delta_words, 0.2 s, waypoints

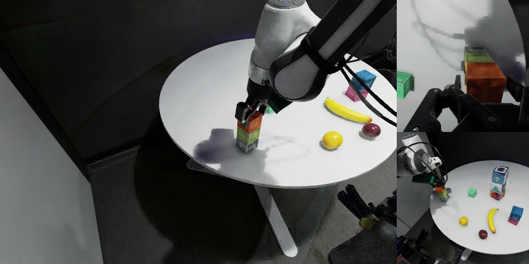R 122 510 537, -9 99 11, -80 0 -60, 75. Camera 657, -6 72 69, 100 9 0

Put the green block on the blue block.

R right 1 up 24 tipaway 0 open 6
